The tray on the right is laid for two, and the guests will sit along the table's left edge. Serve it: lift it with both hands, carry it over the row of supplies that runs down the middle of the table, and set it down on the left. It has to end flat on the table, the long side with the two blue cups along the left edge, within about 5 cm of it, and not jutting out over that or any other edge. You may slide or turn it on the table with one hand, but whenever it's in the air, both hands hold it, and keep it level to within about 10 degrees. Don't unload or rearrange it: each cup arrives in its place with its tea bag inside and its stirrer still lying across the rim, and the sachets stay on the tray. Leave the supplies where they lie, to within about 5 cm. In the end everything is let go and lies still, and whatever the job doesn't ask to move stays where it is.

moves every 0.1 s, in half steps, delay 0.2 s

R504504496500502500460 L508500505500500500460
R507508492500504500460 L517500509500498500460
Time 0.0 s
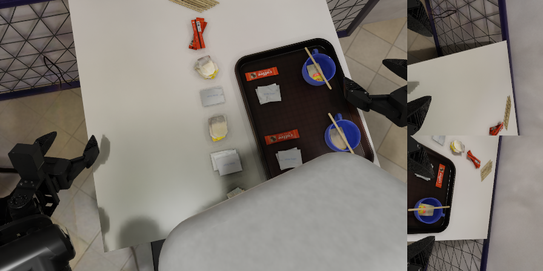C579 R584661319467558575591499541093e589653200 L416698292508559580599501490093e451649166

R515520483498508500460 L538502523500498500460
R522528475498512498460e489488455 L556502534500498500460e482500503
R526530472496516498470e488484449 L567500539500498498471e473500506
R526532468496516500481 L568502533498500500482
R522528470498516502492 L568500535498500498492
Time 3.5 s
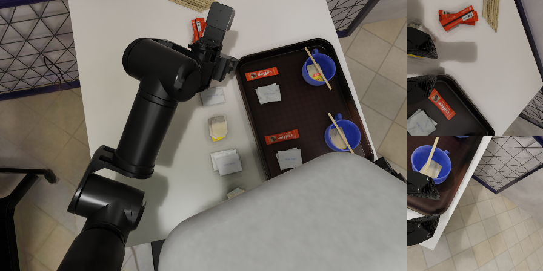C579 R613696268529579553566524429025e589614153 L515698343531582548590492456026e459644246

R499510484496506504500 L515500509498504500500
R503506490498506502500e534482504 L514500507498504500500
R503504490498506502500e546478507 L514500505496504502500e490476525
R495508488 L512498507498504502500e488474525
R499508490496502502500 L503500508500504502500
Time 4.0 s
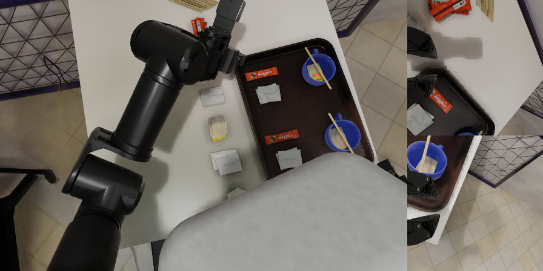C579 R614696266531581551560525424025e597609153 L521698345534583544587490452026e458638254

R501506490498504504500e535484509 L504502504498504502500
R500502494e547478513 L508502505
R499506490 L506500502e491484513
R498506494 Le489490509
R500504496 L490504503
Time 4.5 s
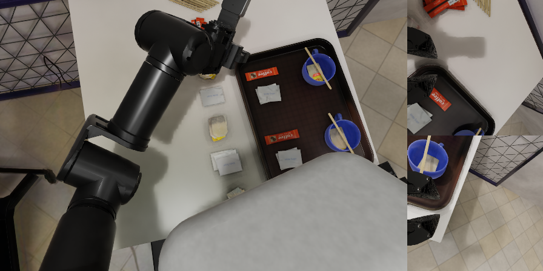C579 R614697264530582549558525422025e604605155 L523697346535584541586489450026e458634258

hold
hold
hold
R498512500 L500512498
R496524504 L502522498
R493542510e520532524 L502546494
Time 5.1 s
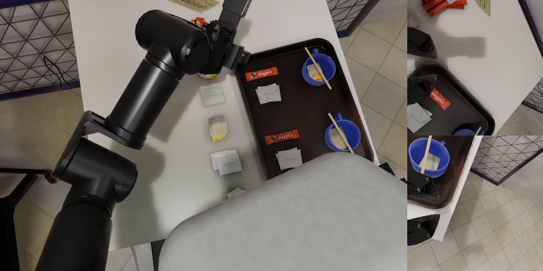C579 R614698264530582548558525422025e605606156 L523698347534584542586490450026e456633259

R491558515500502500500e522542530 L505562492e494500500
R485568513 L503572488e496500500
R485566517 L496572494
R489548515 L500554494
R491534513e511524521 L507538490
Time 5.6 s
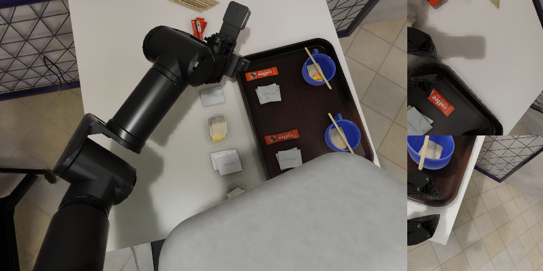C579 R613711265531583547557523422025e607613160 L524710346535584542586490450026e456633258

R495520510e519512517 L506522494
R494514506 L504516494
R496506504500498500475 L504508498498502500474e497492508
R498500506500498500475 L504504498498502500474e495492508
R502500502500500500485 L498498504502500502484
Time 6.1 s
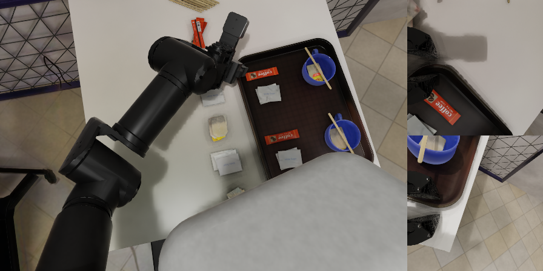C579 R611718267531582548557524422021e608619164 L525718345535584541586489450022e458634257

R502502498500502500492 L494500504502500502485
R502502498500500500492 L494500502502500502485
R502502498500500500492 L494500502500500502485
R502496498 L494496502
R502488498 L494490502
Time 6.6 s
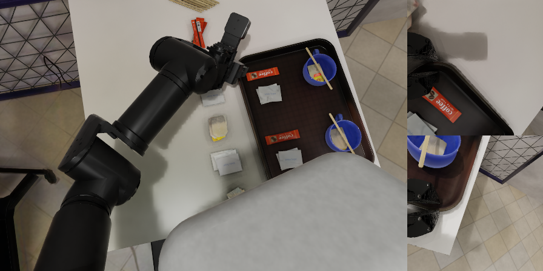C579 R611718268530582548558525422009e608619164 L526718345535584541585489449016e458633258

R504474498 L496474502
R506460502 L498460506
R510450507 L501450510
R510446507e520472497 L501446510e477484512
R508456505e518476499 L501456510e477484512
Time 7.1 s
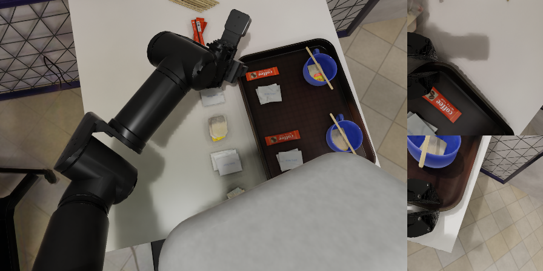C579 R610713267529583547558524422009e609616163 L525713344534585539585489449016e456632259

R506466504 L499466512
R506480502 L497480508
R506488504 L497488508
R506494504 L497492508
R506494504 L497494508
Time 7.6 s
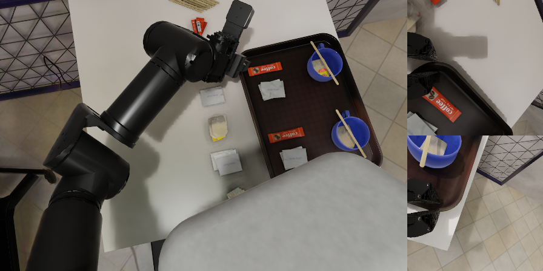C579 R610706267529583548558524422009e612611162 L525706344535585539585489449016e454630261

R506494504 L497494508
R506494504 L498494506
R506496502 L498496506
R504498500 L498498504
hold
hold
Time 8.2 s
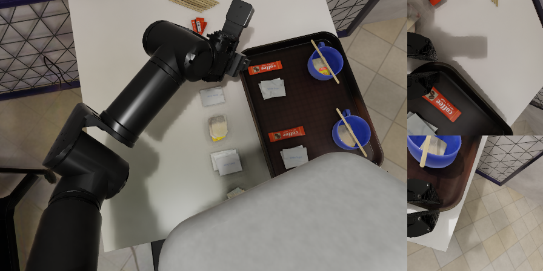C579 R611706268530582548558525422009e612611162 L525705344535585540585489449016e453630260

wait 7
R502500500 L492500499502498500490
R500500502498498500492 L488500497502496500490
R496502506498494500492 L475502490500492500490
R491502509500492498492 L463502483500490500490
R485502513500488500492 L448502476500486500490
R483504517500484500492 L438502469500484500490e445524462
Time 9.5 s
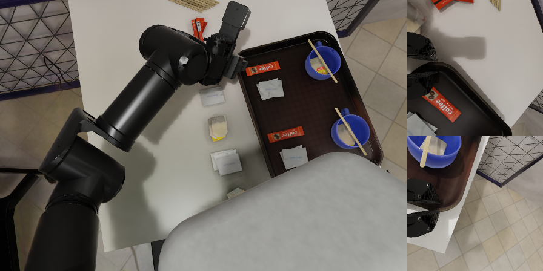C579 R610705269529582549560524424009e614611163 L522705343534584542587489452016e450632258

R483502519500484500492 L436502465500484500490e443524458
R481502519498484500492 L436502465500484500490
R480502521498484500492 L436504463500482500490
R480500525500482500492 L436502465500482500490
R478500525502482500492 L438502464500482500490
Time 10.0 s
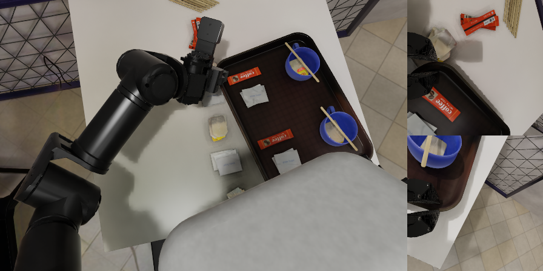C579 R605705273521583552570524433009e618611167 L508705335527584546593489464016e438639248

R478502525500484500492e513512519 L438502464500482500490
R476504524500484498492 L439502462500482500490
R476502528500484498492 L439500460500482500490
R474502528500482500492 L439500458500482500490
R474502528500482500492 L441502458500482500490
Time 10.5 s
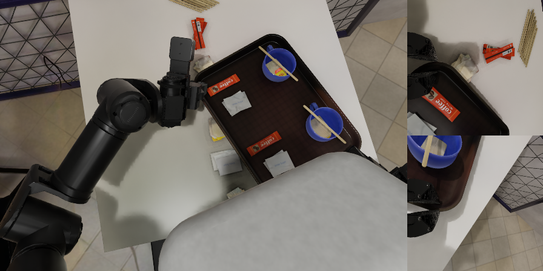C579 R598705280513582555580524445009e623613173 L493705325520584550597489479016e429644234

R472502528500482500492 L441502458500482500490
R470502530500482500492 L441502456500482500490e481510432
R468504532500482500492 L439502454500480500490e483510431
R466504532500482500492 L441502454500480500490
R464502533500482498492 L441502454498480502490
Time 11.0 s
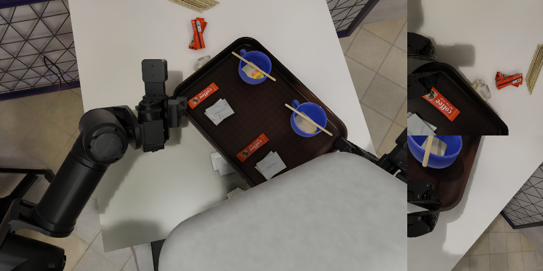C579 R590705287504582556588525459009e628616181 L479705314512584553599489495016e422646218

R463500535500480498492 L443502452498480502490
R461500535500480500492e503526540 L445502450500480500490
R459502535500480500492e499530540 L444502448500480500490
R455502539502482500492 L444502448500480502490
R453500541502480500492 L446504446498480502490
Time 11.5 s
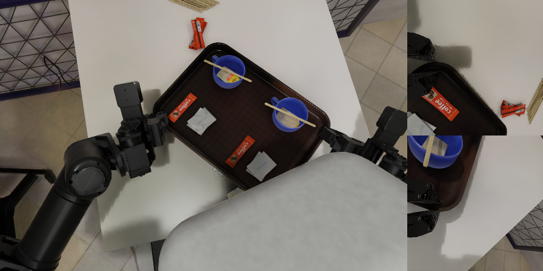C579 R579705294494583556594524475009e631621192 L465705303503584554599489513016e416645202

R451500541500480500492 L448506444498480500490
R449498542502478498492 L448504444500478500490e499486428
R447496544502478498492 L450504444500478502490e505486428
R445496544502478500492 L452504442498478500490
R443496546502480500492 L454502445498478500490
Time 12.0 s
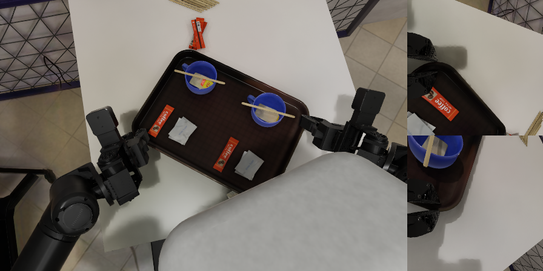C579 R566706303483583554597525492009e630628206 L452705290492584554594489531016e413640186

R443496544502480500492 L456502445498480502490
R441496544502480500492 L460504445498480500490
R441496544502480500492 L462504445498480500490
R439494544502480500492 L464504447498480500490
R439494544502480498492e460530557 L468504450498480500490
